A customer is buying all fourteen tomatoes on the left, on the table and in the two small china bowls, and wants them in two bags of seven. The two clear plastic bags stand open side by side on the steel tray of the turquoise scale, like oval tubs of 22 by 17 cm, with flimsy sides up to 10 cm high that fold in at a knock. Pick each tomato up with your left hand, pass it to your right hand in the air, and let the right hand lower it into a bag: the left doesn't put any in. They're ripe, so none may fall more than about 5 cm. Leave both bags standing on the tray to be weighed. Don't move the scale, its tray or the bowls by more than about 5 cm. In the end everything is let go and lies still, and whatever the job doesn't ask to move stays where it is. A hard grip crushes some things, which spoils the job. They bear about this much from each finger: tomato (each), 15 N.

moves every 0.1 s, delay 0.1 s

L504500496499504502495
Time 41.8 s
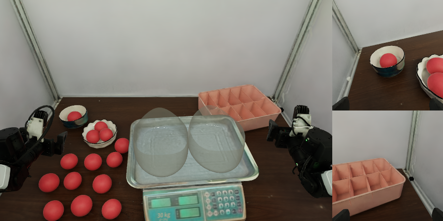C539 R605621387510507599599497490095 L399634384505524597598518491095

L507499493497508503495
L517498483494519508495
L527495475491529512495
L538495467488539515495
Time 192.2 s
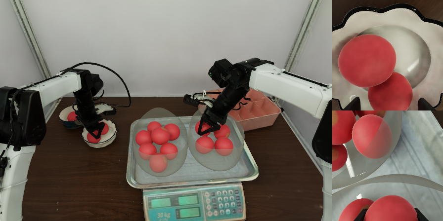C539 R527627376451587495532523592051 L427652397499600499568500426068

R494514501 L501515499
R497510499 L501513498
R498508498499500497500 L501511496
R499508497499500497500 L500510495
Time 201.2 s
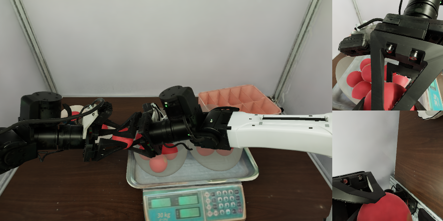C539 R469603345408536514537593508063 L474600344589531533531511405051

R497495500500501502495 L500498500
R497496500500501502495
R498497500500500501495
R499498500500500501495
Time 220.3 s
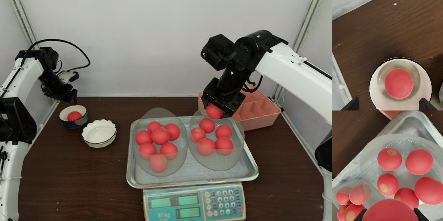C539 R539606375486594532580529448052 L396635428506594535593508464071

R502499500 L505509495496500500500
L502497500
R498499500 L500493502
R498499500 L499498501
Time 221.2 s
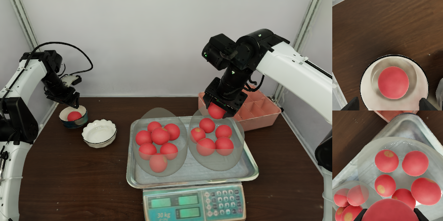C539 R540605375488594532580528448052 L398638426506595531593506463071

hold
L499502499
L499502499
L499502500
L499502500
L499502500
L499502500
L499502500
L499502500
R499509501 L500510498
R499517501499500499500 L501518497498501500500
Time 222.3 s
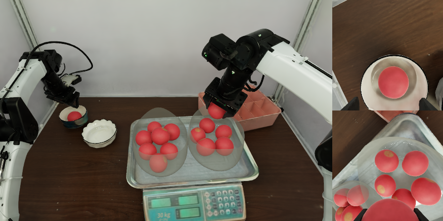C539 R540605375488594532580528448052 L398638426506595531593506463071

R499535502498500497500 L502525496497501500500
R499543503498500497500 L501513503501501500500
R498543505 L501510506502501500500
R497537508502500500500 L501511506501501500500
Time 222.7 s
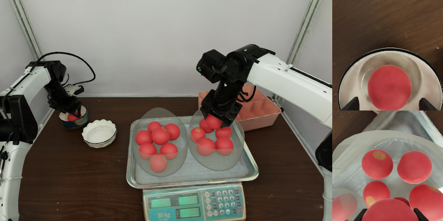C539 R540619375493596526582520446052 L398649423506597522593503463071

R496525510505500502500 L501514504499501500500
R496518510505500503500 L501520503497501500500
R497510509505500503500 L501519502
R498508506504499502500 L501514501498500500500
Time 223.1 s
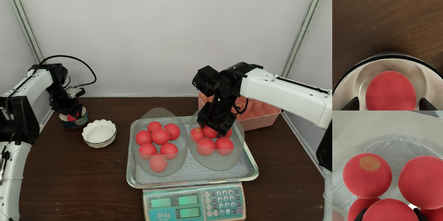C539 R540629376493596526582520446052 L398653424506598521593502463071

R499507504 L501508499
R500507503 L501509498
R500506502 L501509498
R500506502 L501509498
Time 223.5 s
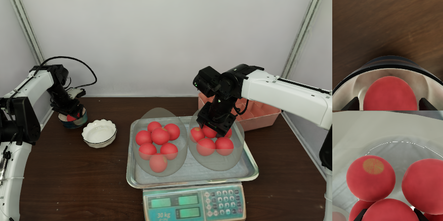C539 R539629377492596528581523446052 L398654424507597521593502463071

R501506501 L501510499497501500495
R501506501 L502510499497501500495
R501506501 L502509498498501500495
R501505501 L502504496498501500495
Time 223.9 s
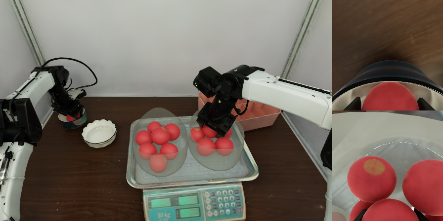C539 R539629377491595529581524447052 L398656425507598521593501463066

R500505500 L501502495498501500495
R501505500 L501499495498500500495
R501505500 L501499495498500500495
R501505500 L501499496499500500495
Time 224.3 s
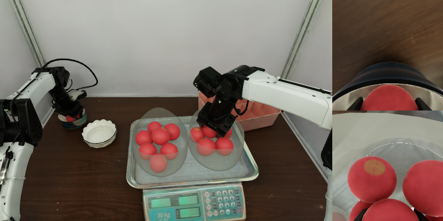C539 R539629378491595529582524447052 L398657425507598520593501463060

R501505500 L501499496499500500495
R501505500 L501499496
R501504500 L501499496
R501504500 L501498496
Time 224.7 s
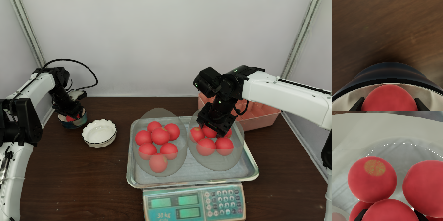C539 R539629378491595530582524447052 L398657425507598520593501463057

R501504500 L501498497
R501504500 L501498498
R501504500 L501498498
R501504499499500499508 L501495498
R500504500499500499508 L501492498501501500500
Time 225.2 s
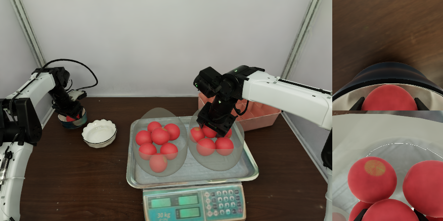C539 R539629378491595530582524448052 L398657425507598520593501463056

R501498498498500499507 L501483499503501500500
R502491495 L500474500505500500500
R503478493498500499500 L500460504509500500500
R504466491499500500500 L500446509514500501500
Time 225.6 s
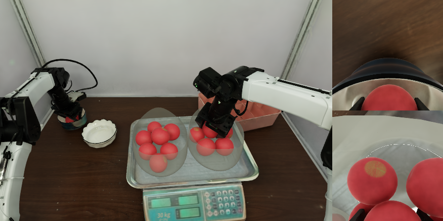C539 R539630378491595530582524448059 L398657422507598517593500463056

R504455490500500501500 L500427513519500501500
R504450490501500502500 L500412516524500501500
R501448488502499504500 L507412512528507495500
R498449486503498505500 L513419504530513490500
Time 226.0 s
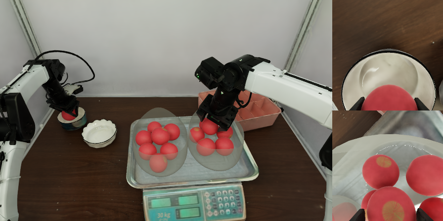C539 R539620378490595531581526448059 L398644420506597523593503463056

R491455480503496508520 L528431490533523482500
R486457476504494510520 L539435487538529476500
R478460471505491514513 L551436480540532473500
R472458468506489517500 L558433478542533472500
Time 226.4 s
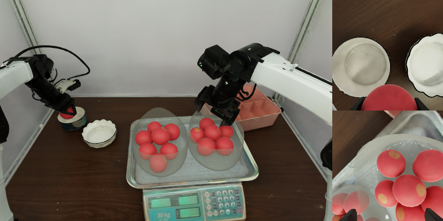C539 R536612376484593533581532451079 L407632407525591532585495448056

R469461469507488520500 L565433473542531474500
R467467472507487520500 L569435468540530475500
R464473474507487521500 L572438463537528477500
R461474475508486521500 L574439461535526478500
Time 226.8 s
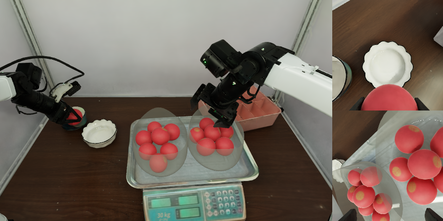C539 R528606369467588535580546460079 L422624390553574542569491428056

R459474475508486522500 L573442457532524480500
R458471475509486523500 L571443454529521480500
R458470476509486524500 L570444453526519481500
R458470476509486524500 L569446451524517480500
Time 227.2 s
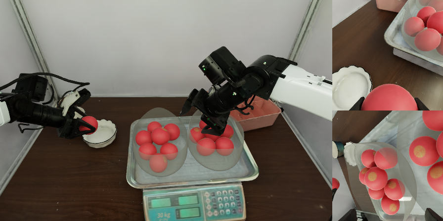C539 R518605363450580533576559472079 L443616371571558540551498414056

R458470476509486524500 L566448452522515481500
R457470475509486524500 L563451454520513482500
R458469474509485525500 L553453465518509484500
R458467474508485525500 L545456475517505485500
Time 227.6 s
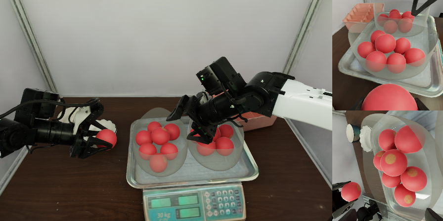C539 R507605357435569530568571483079 L463610350584545531533503406056

R458466474508485526500 L532460490514501486500
R457464474509486526500 L524463498513499488500
R456465473508486526500 L515464507512497489500
R456464474508486526500 L511465511512497489500
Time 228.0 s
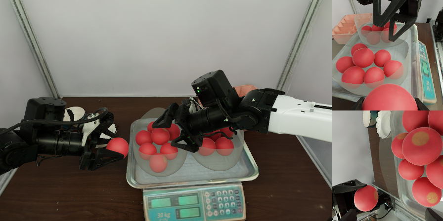C539 R496605351421556524557582495079 L472608342587541528528505404056

R458466478507488524500 L508467512511498489500
R460472482505490520500 L508467511511499489500
R462482488503493515500 L508467510511500490500
R464489492501495510500 L508467510511500490500
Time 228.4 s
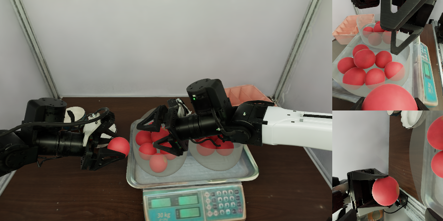C539 R485601346411541518542590506079 L472607342587540530530506405056

R466490495500496508500 L507468509510500490500
R467486497500497508500 L507470509510500491500
R467484498500498507495 L506474507508500492500
R468487497500499506495 L505478506507500494500
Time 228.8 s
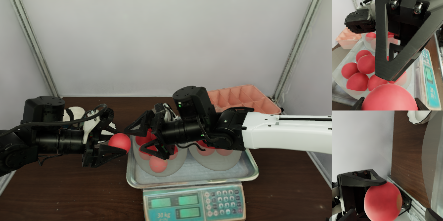C539 R476604346409538516539592508079 L473604343588536532531508405056

R473488497500499505495 L503482504506500496500
R478488496500499504495 L502487502504501497500
R486489496499500503495 L502490502503501498500
R490489496499500502495 L502491501503501498500
